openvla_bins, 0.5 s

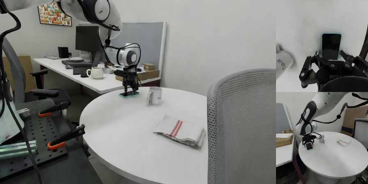R -58 14 1077, -5 94 34, -68 -28 68, 88. Camera 388, 5 -94 -34

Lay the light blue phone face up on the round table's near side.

128 128 128 128 128 128 102
